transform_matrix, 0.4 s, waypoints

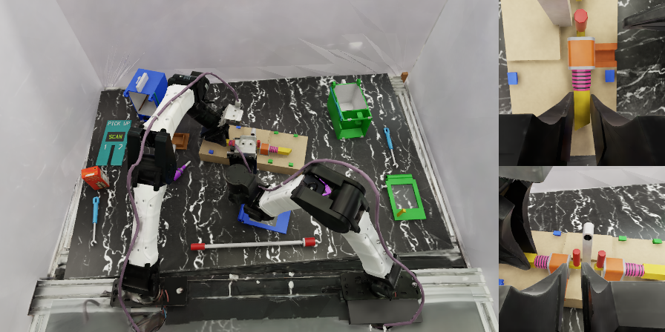R 389 36 121, 99 -12 -2, -12 -99 0, 16. L 444 104 77, -17 -66 -73, -97 23 2, 16. Camera -184 18 967, 51 1 -86, -2 -100 -3
right matrix: 0.016 -0.118 0.993 0.389 -0.003 -0.993 -0.118 0.036 1.000 -0.001 -0.016 0.121; gripper: 0.016
left matrix: -0.157 -0.973 -0.167 0.444 -0.717 0.229 -0.659 0.104 0.680 0.016 -0.733 0.077; gripper: 0.016

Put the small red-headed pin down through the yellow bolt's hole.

right matrix: 0.022 -0.113 0.993 0.389 0.010 -0.993 -0.114 0.036 1.000 0.013 -0.020 0.117; gripper: 0.015
left matrix: -0.152 -0.975 -0.162 0.445 -0.722 0.222 -0.655 0.109 0.675 0.018 -0.738 0.076; gripper: 0.000
